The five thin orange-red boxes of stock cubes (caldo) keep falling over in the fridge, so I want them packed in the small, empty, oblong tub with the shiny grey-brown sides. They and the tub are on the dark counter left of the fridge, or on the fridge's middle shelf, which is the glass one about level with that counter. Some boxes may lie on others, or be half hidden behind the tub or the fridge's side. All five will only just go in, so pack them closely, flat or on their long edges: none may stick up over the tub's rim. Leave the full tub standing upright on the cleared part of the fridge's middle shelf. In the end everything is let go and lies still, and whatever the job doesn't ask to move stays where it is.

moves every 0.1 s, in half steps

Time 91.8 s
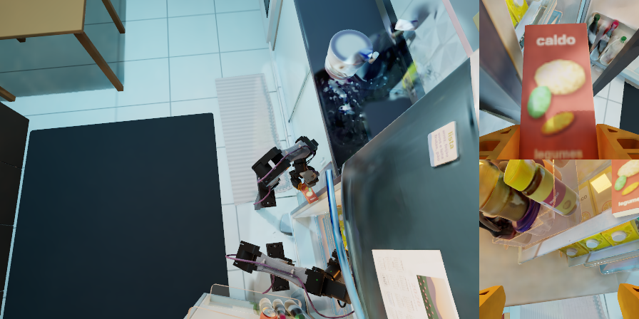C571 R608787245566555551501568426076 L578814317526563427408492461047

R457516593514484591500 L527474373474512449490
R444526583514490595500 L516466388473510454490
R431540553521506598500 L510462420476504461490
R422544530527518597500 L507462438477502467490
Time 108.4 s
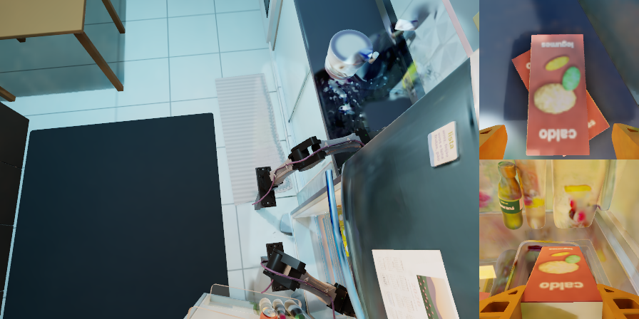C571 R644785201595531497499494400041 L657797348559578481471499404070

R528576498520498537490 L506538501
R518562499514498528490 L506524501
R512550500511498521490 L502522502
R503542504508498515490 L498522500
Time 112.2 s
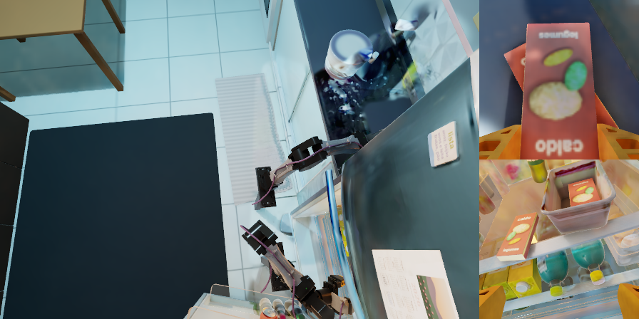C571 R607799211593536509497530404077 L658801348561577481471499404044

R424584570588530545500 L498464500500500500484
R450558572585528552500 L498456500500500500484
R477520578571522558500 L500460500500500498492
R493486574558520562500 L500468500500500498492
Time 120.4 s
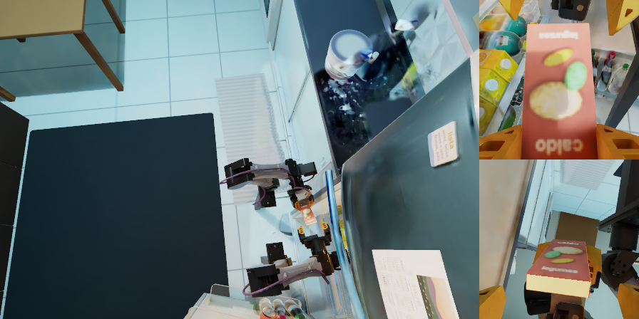C571 R579804279493553584404520479077 L575811295532545417405510469042

R507508535494482513500
R499520533492482513500
R503516522495490505500
R512504512
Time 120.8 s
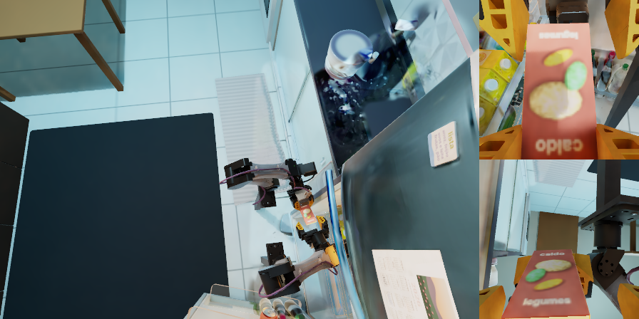C571 R576807283479555581405509469077 L575811295532545417405510469042

R519494505499502492500
R519492503499502492500
R517492504499502494500
R517492504501502494500
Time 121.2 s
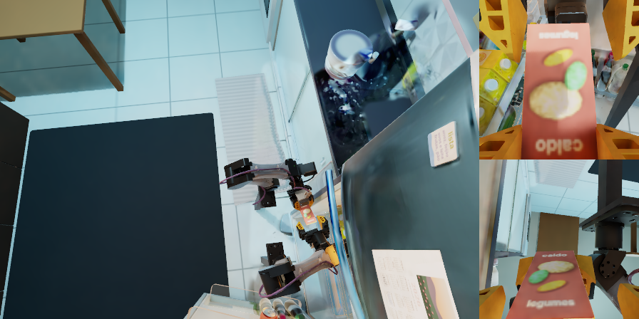C571 R577807283479555581405509469077 L575811295532545417405510469042

R516492502501500494500
R512494502
R508496501
hold
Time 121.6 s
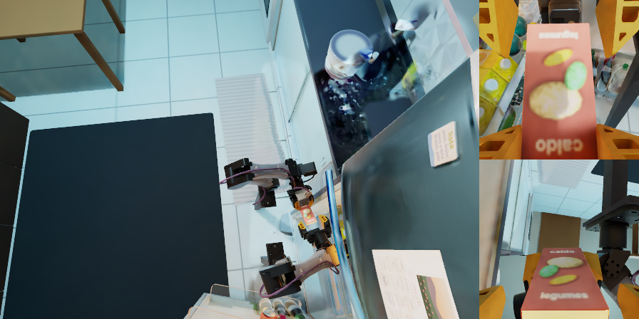C571 R579806284481555581405511470077 L575811295532545417405510469042

hold
hold
R500502498500500500492
R498500500500500500492
R498500500500500500484
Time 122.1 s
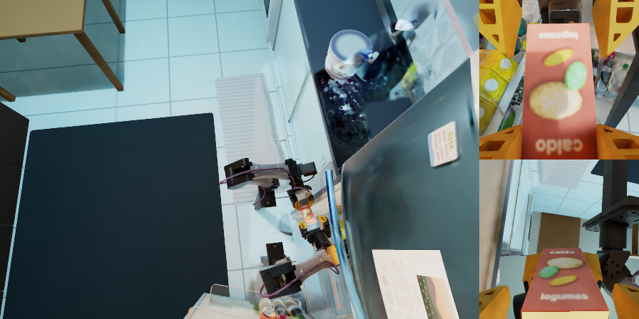C571 R579807284480555581405511470067 L575811295532545417405510469042

R498500500500500500484
R500500498500500500484
R500500498500500500484
R498500500500500500484
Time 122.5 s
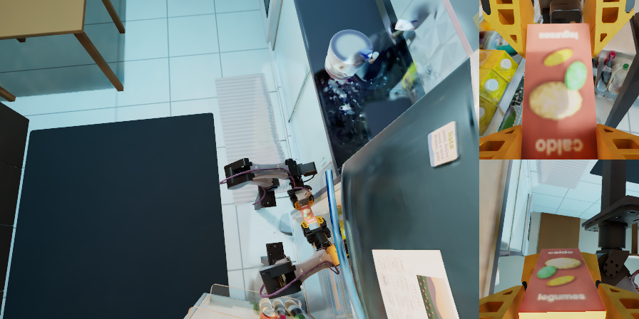C571 R578807284480555581405511469047 L575811295532545417405510469042

R500500500500500498484
R500500500500500498484
R502500500500500498492
R500500500500500498492
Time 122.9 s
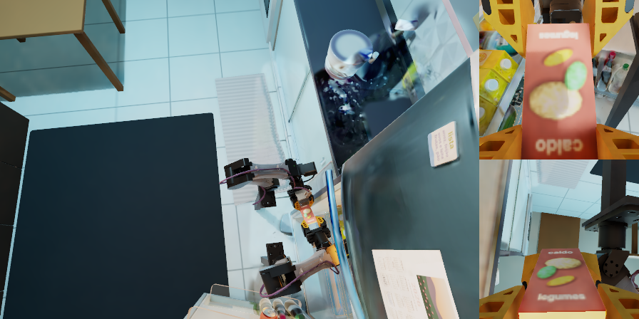C571 R578807284480555581405511469047 L575811295532545417405511469042

R500500500500500500492
hold
L500502500500500502530
L500502500500500502530
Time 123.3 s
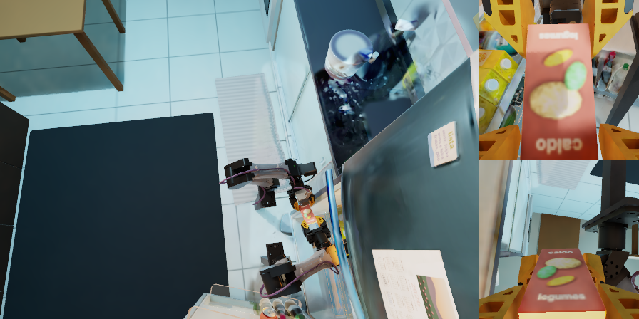C571 R578807284480556580405511469047 L575811295532545417405511469061

L500500500500500502519
hold
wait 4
R518494485500496484490 L502514516514508486500
R536492470497494468490 L503528530528516471500
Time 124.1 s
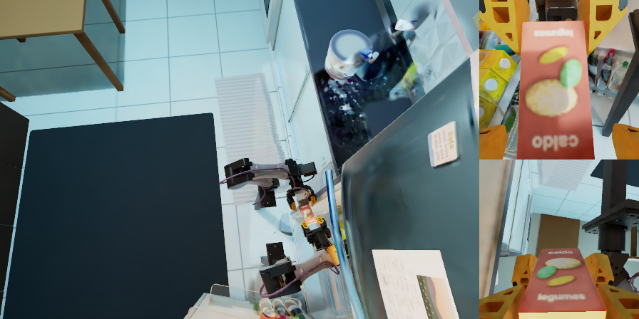C571 R580806283482556581406515469047 L575812296531547417405513471070

R585478459493502440490 L498552557529506492500
R616472452489514425490 L494570580526496514500
R624470453479518414490 L484590595515476548500
R613468459472518409490 L485592601507464562500
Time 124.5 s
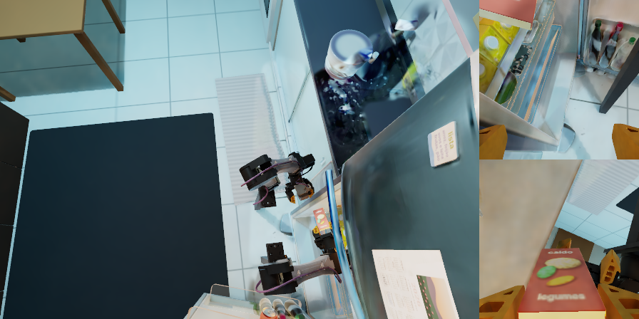C571 R594803277506562578414543473047 L576824309532558425407502463070

R592464464462516411490 L510564604498452553500
R581462463457516414490 L534540604492442542500
R554466457450510421490 L568488601489442520500
R531470453447502429490 L591448595486440504500
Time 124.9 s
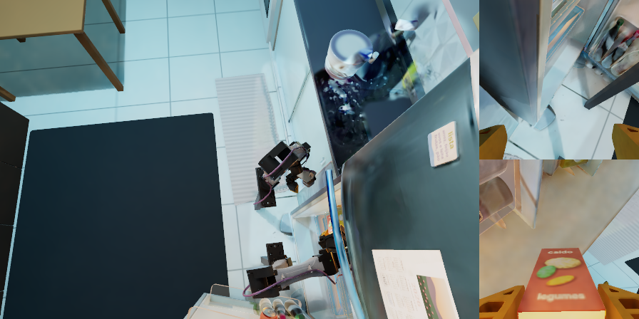C571 R602798273532567567432566467047 L579830323537563431421482441070

R508466444454492436490 L600412586493446493500
R491462441463480441490 L600392576494450489500
R498450419466482436490 L596378571504452489500
R513440399469488430490 L595376567509454493500
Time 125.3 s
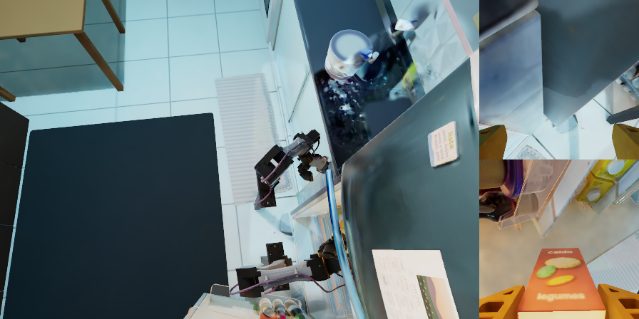C571 R603791262553563557460577451047 L596814337556563447438489422070

R535420381461494415490 L603378563516452496500
R548402377451496404490 L612384570524450500500
R555408368434506409490 L628402574525442502500
R564410359418516413490 L641418578524436500500
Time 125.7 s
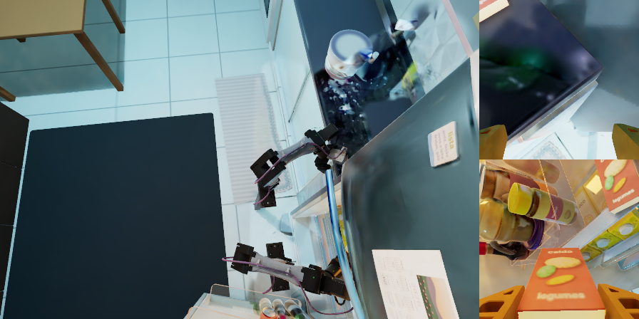C571 R608783242575552542480577440047 L609797343564568463451498413070

R571414382411518420490 L645452575514430502500
R578418401410518425490 L643476574509426503500
R584426429415518430490 L637488566504426501500
R588426442421520431490 L636488558502428498500
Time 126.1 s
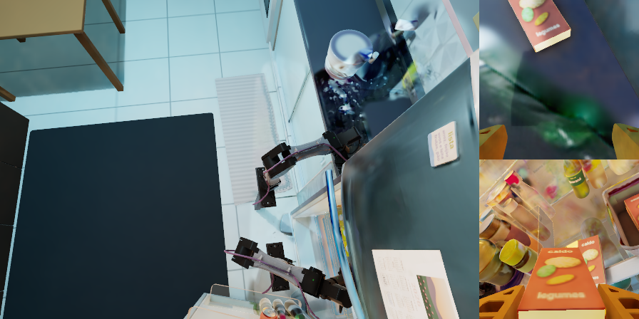C571 R619774227592534518499550413047 L631795348564575485479499402070

R584424455423518431490 L632488543503438495500
R578428456425518432490 L626490528503446495500
R560442440424516439490 L611490514503458495500
R544448429425512443490 L598488505505466493500
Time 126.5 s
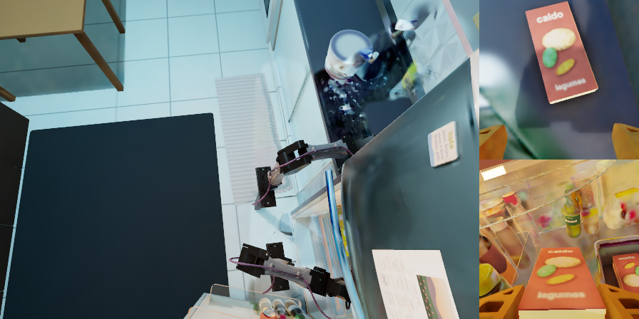C571 R630773223598518510506520402047 L647796347562578497497499400070

R531478398431516460490 L571490499503476495500
R524498375439522473490 L550496495502486498500
R532518402457514486490 L531498503502490498500
R539530439471502496490 L522498511501490496500
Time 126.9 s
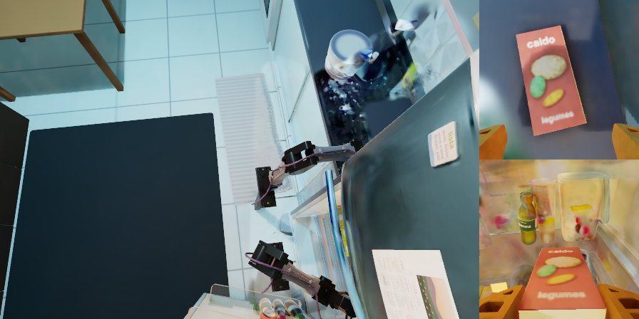C571 R635779206599516498498499400047 L653796344562579499501498400070

R537530474486498502490 L519496515503490495500
R528526484495500505490 L519496515503492495500
R518496487493504497490 L520496515503492493500
R512480488493504493490 L520494515503494493500
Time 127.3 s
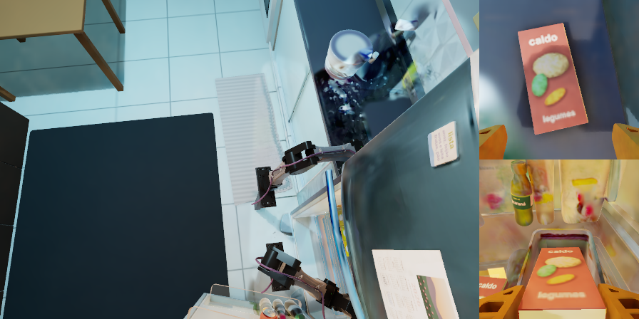C571 R637788205597524500500499400047 L653797344561579500503498400070

R510470486492504489490 L520494513503494493500
R510470486492504489490 L518490511503496493500
R510470488492504489490 L515490508503496493500
R510470488492504489490 L511490506501498494500
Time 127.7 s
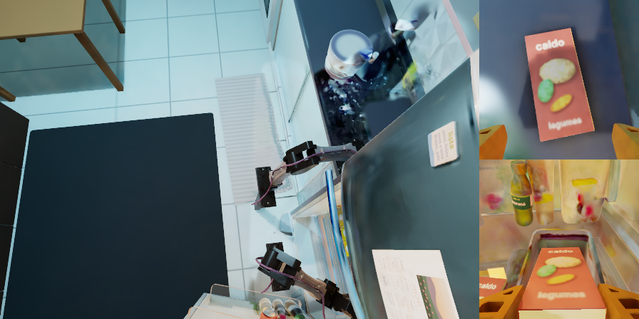C571 R638788205597523500500499400047 L654796345562579503505499400070

R510470488492504489490 L509494503
R506476489493504491490 L504496501
R505484491495504495490
R501492494
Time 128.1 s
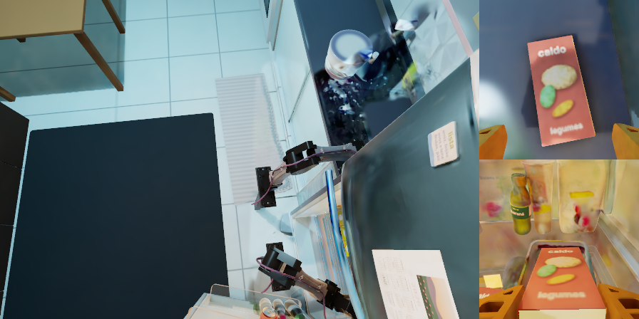C571 R639784204598519499499496400047 L655796346563578503505500400070

R501498496
hold
hold
hold
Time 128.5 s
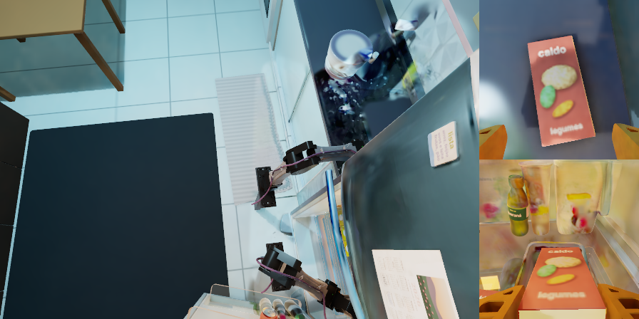C571 R639784203598519497498496400047 L655796346563577503505500400070

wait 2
R508512499503498506490 L506518497
R519524495506498511490 L513536494
R527536494508498515490 L513552492
R529546494509498517490 L509562491
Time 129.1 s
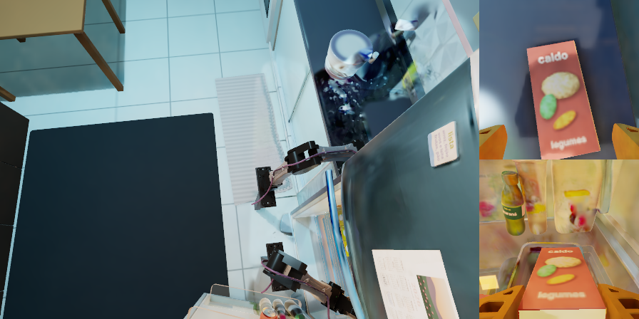C571 R642786201598522498498497400047 L658799346564577503505500400070

R526548498509496517490 L500558488
R524546500509496517490 L498548488
R517536504508496513490 L496534488
R511530506505496509490 L494526489
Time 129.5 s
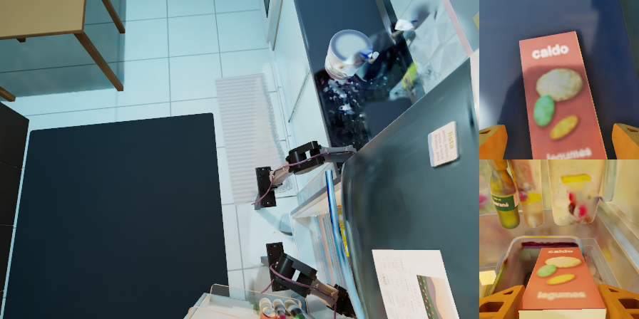C571 R646791200596526499499499400047 L658803346564576503505500400070

R503524510505498507490 L492524489
R501518510505498505490 L490524489
R500512510503498504490 L488526490
R499512508 L489522492
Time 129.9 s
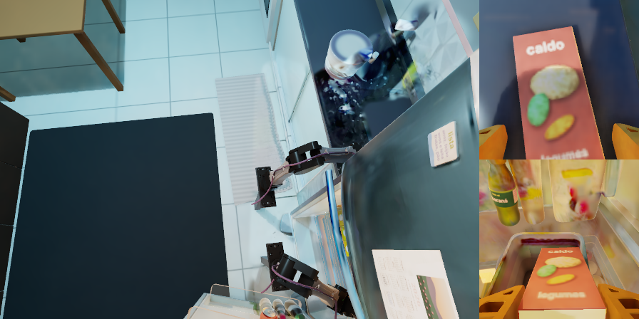C571 R647792200596528499499500400047 L658804345564577503505499400070

R499512508 L493514495501500504492
R499512508503498504490 L496506499500498502492
R499510508 L496506499500498502484
R499510504 L496506499500500502484
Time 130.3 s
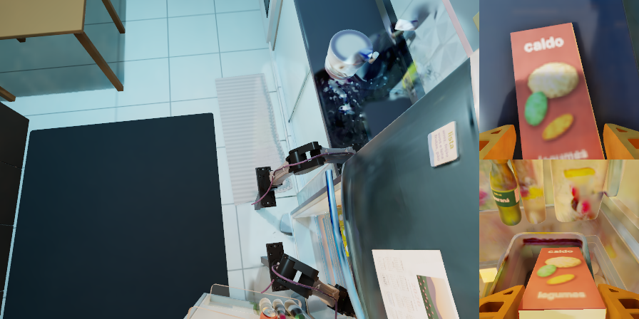C571 R647792200596528500500500400047 L658805345564577503506500400058

R498510502 L494506499498500502484
R496510503 L494506499498500502484
R496508503 L494506501499500504484
R496506503 L494506501499500504492
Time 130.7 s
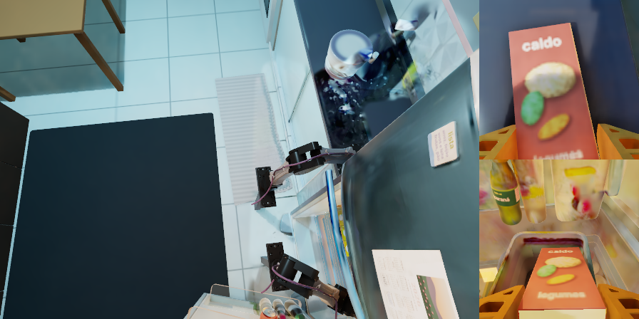C571 R647793200596528500500500400047 L658805345564576504506500400049

R496506503 L494506499499500504492
R496506503 L494506499499500504492
R496506501 L494504501
R496506501 L494504501
R498506500 L494504501
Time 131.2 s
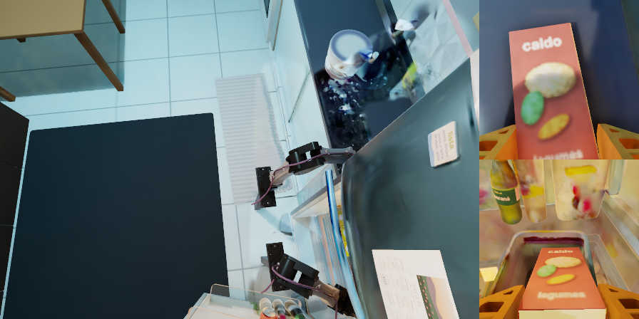C571 R647793201596529500500500400047 L658805345564576504506500400049

R498504500 L494504501
R498504500 L494504501
L494504501
L494504501
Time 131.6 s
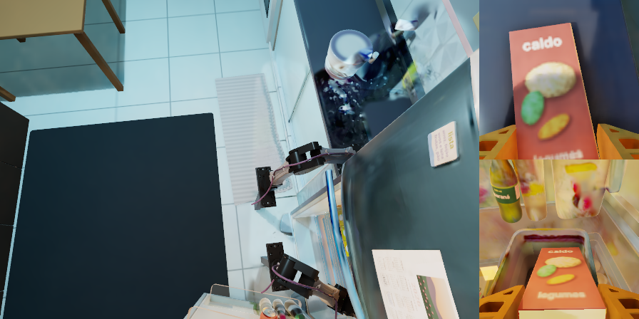C571 R647794201596529500500501400047 L658805345564576504506500400049

L496502501
L496502501
L496502501
L496502501
L496502501
L496502499
hold
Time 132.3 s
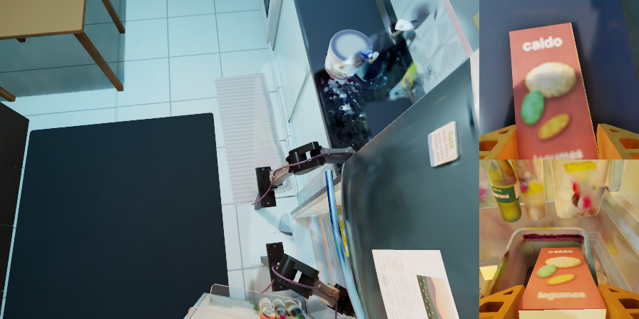C571 R647794201596529500499501400047 L658805345564577503506500400048

hold
hold
R500498500500500500514 L498490500
R500498500500500500513 L498478502
R500498500500500500509 L495466507
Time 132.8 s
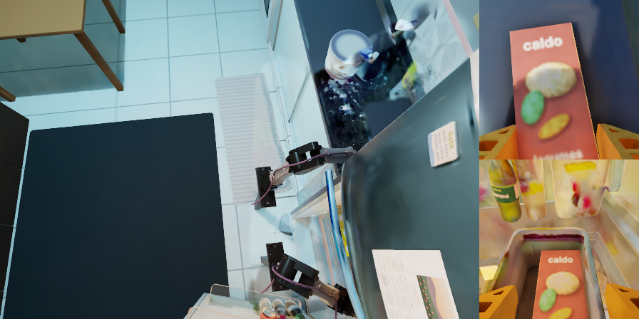C571 R647794201596529500499501400059 L657805344562578503506499400048

L496458511
L498454514501502494490
L497450519502502490490
R483482496497504496500 L502452516502502488490
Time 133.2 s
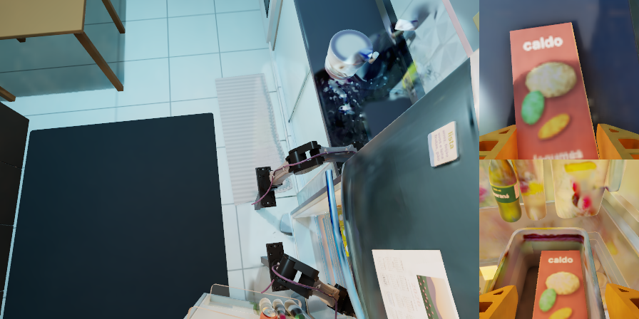C571 R647794201596529500499501400059 L655804346559581503507498400048

R469466495495508491500 L506452511504502485490
R432464480495526493500 L511454506506504485490
R404470466498544498500 L513454506506504483490
R407502514506544515500 L515452506506504483490
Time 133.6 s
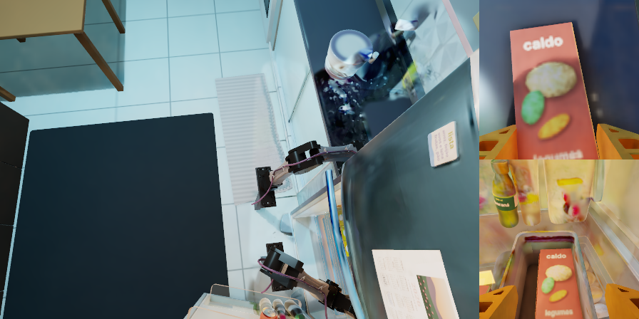C571 R637787201596524489489497401059 L654804346558582503507498400048

R424532570514536528500 L515452506506504483490
R438562614518520536500 L515456504504504483490
R437584619518512540500 L519458503504504483490
R468582586513512532500 L520462501504504483490
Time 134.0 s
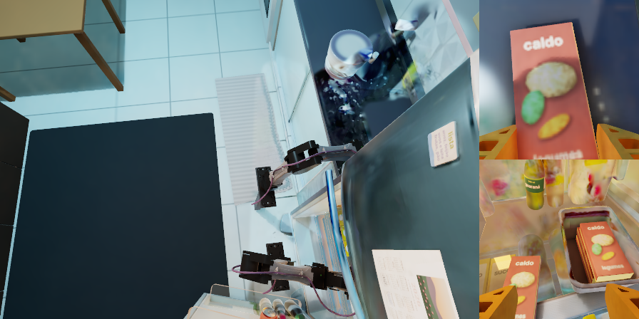C571 R629790222593535489488500401059 L653802347558582503507499400048

R506566568509508519500 L522466499504504485490
R537550541504508512500 L522472499502502486490
R552536524503506506500 L522478499502502488490
R540530512501504506500 L518482501500500490490
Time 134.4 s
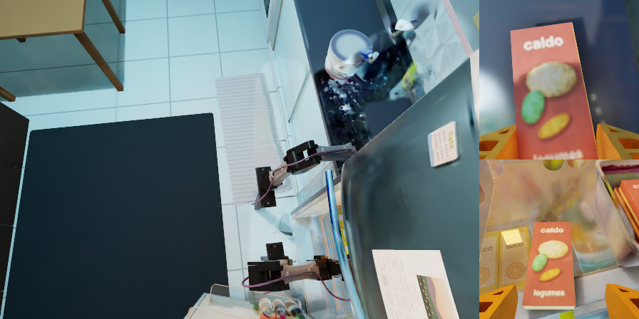C571 R631802231588547491490500401059 L654800347560580503506500400048

R530516512501498506500 L512486500501500492490
R524490511 L508492501
R521480507501500494500
R519476507501500492500
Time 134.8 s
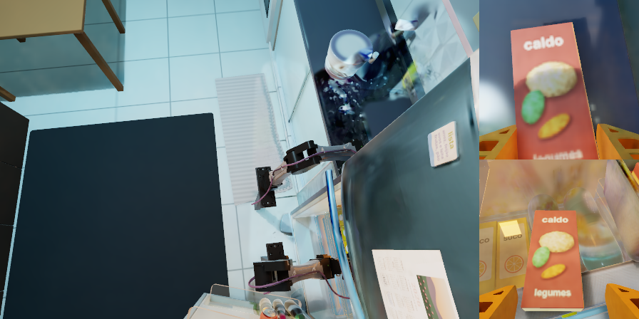C571 R632807232585552491490499400059 L656798347564577503505500400048

R517476504501500492500
R516478502501500492500 L496504501
R516476502501502492500 L496504501
R516478500501502492500 L498504500
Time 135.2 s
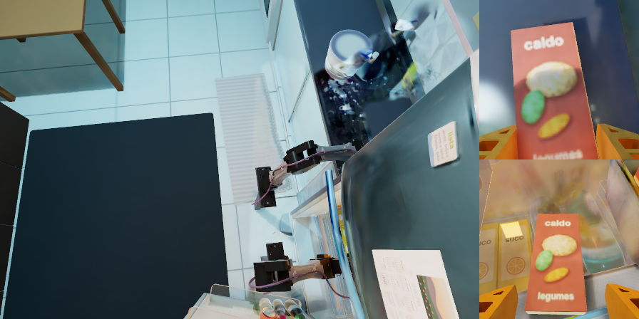C571 R633805232586551491491499400059 L656798347564577503505500400048

R512484500501502494500 L498504498
R506490499 L498504498
R502496500 L498504500
L496504501
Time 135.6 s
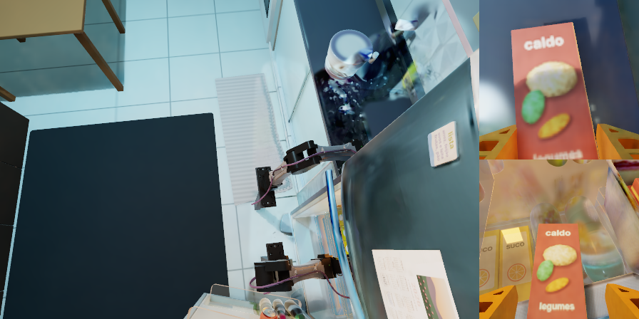C571 R634804232587549491490499401059 L656798347564577503505500400048

L498504500
L498504498
L498504498
L498504500
L498504500
L498504500
L498502500
L498504500
L498504500
L498502498
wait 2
L498504500
hold
R506516501
R512532502
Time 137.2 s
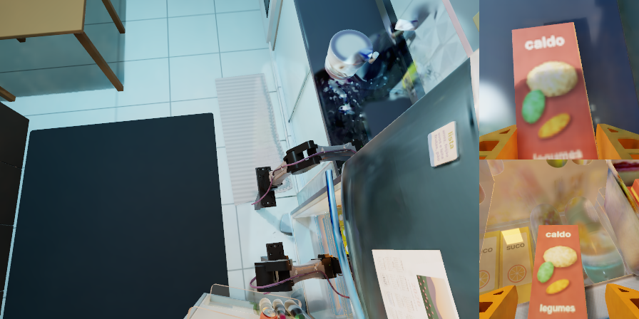C571 R635804233587549491490499401059 L656798347564577503505500400048

R515544504
R509550503
R500544500
R496538499
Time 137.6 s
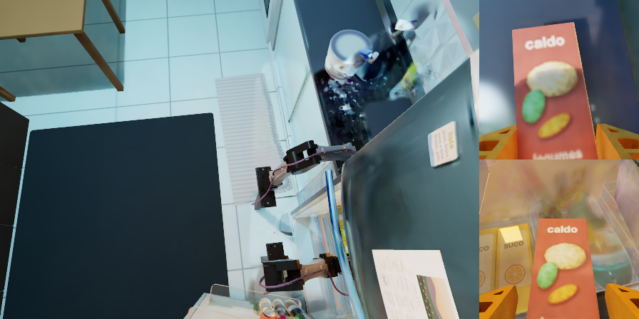C571 R637809233586550491490499400059 L656798347564577503505500400048

R494526499
R491520497
R490520498
R488524498
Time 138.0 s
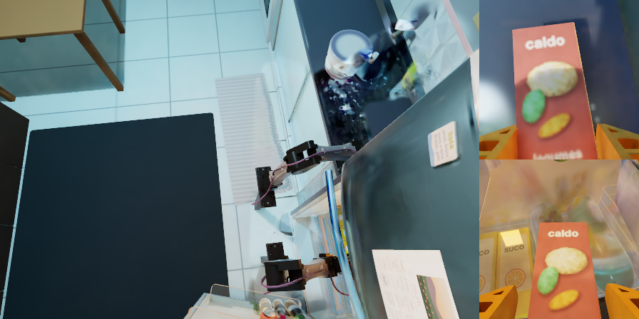C571 R638809233588547491490500401059 L656798347563577503505500400047

R486526498
R486526498
R488522498
R494512499
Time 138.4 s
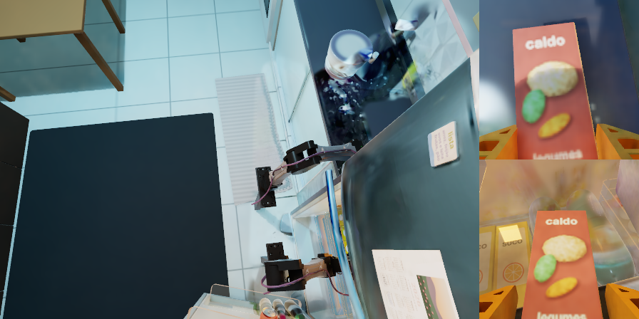C571 R637812233587549491490499401059 L656798347563577503505500400047

R498506498
hold
hold
R498504498
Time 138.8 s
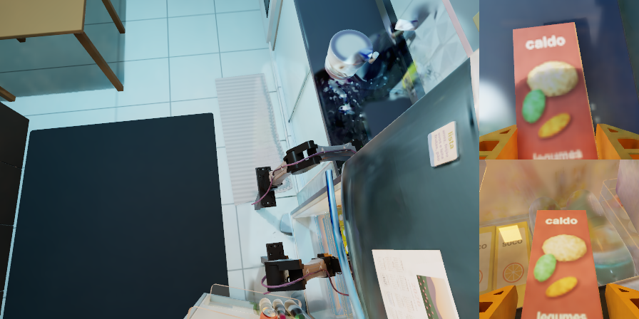C571 R637812233587548491490500401059 L656798347563577503505500400047

R498504500
hold
R498504498
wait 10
R498504500500500502492
R498504500500500502492
R498504500500500502484
R498502500500500502484
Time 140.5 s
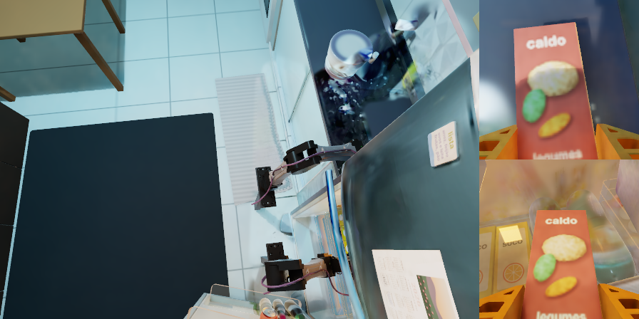C571 R637812233587548491490500401046 L656798347563577503505500400047

R498502500500500502484
R498502500500500502492
R498502500500500502492
R498502500500500502492
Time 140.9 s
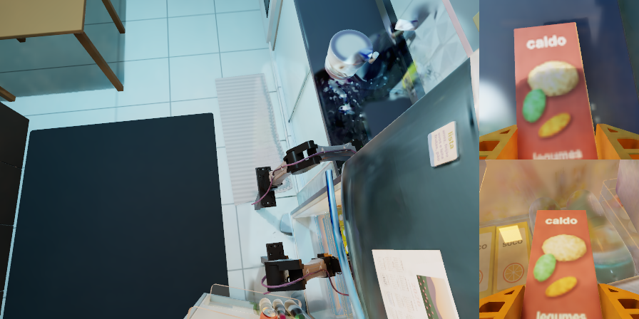C571 R637812233587548491490500401046 L656798347563577503505500400047

hold
R497494509498492502490
R495484519496484503490
R479468519490474501490
R462454518486466500490
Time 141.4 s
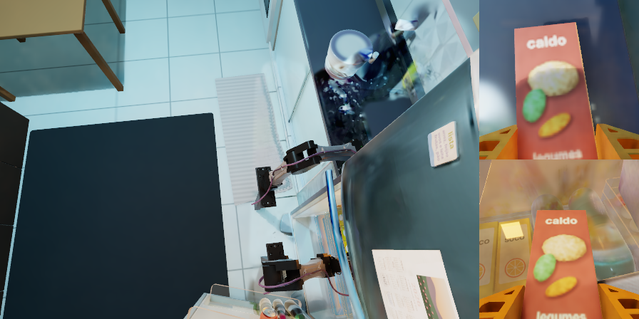C571 R635812234587550492492499400046 L656798347563577503505500400047

R434466508484462498490
R416486492481462495490
R420482496487468494490
R436464508495472493490
